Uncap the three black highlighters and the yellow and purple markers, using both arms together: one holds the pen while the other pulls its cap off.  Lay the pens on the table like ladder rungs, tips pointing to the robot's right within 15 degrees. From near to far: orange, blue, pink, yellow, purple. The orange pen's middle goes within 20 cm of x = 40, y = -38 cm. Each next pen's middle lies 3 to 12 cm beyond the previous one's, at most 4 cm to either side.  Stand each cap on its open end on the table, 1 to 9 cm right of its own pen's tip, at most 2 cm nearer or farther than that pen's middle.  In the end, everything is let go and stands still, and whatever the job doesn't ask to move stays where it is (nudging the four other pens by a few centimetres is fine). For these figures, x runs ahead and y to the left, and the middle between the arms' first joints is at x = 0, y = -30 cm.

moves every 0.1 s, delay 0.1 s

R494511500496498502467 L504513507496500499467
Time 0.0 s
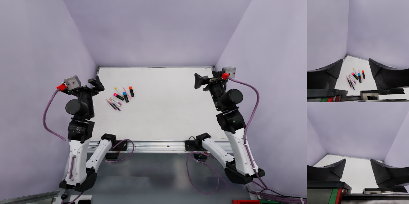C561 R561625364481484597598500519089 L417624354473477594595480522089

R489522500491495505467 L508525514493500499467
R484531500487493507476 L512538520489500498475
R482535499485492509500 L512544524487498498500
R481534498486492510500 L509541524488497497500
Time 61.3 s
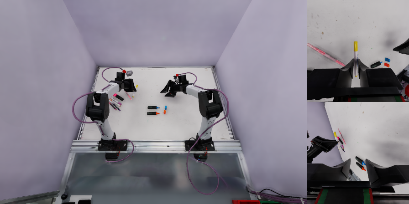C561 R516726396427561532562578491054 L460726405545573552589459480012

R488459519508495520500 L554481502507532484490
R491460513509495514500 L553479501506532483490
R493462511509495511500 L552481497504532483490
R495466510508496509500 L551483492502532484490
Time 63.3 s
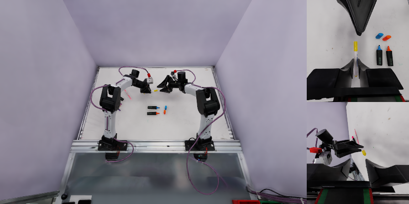C561 R507715401414541531543590500054 L493725402587550501505494400012

R489519505 L504491498501501497490
R488520504 L502499499
R486521503 L500504500
R489519503 L500504499
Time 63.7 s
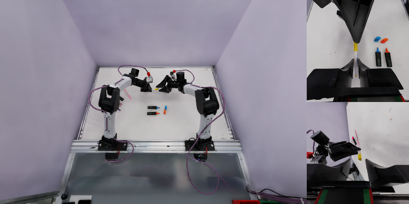C561 R505716402414541532543590500054 L495721402589546501502498400012

R492517504 L499504499
R495516504 L499504499
R496515504 L499503500
R496516504 L499503500
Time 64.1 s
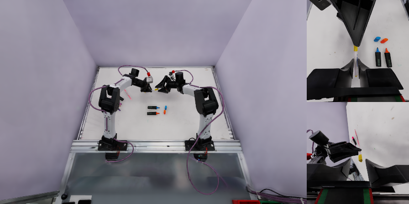C561 R504716401414541532543590500054 L495721401589546501502497400012

R496516504 L499503500
R496515503 L499502501
R497510501 L499502501
R499503500 L499502501
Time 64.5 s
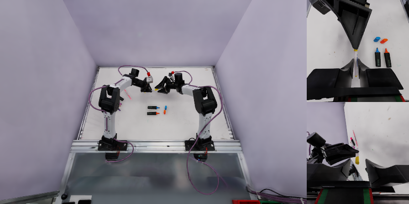C561 R503720402415543532544590498054 L495721401589546501503496400012

R500498501 L499502501
L499502501
L499502501
L499502501
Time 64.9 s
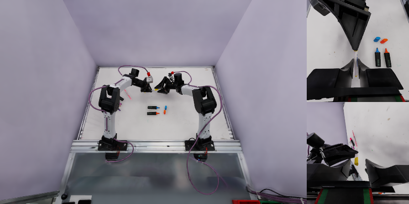C561 R502721403416543533545589499054 L495721401589546501503496400012

L499502501
L499502501
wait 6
R500499499500500501460
R500499499500500501460
R500499499500500501460
R501501499500500500484
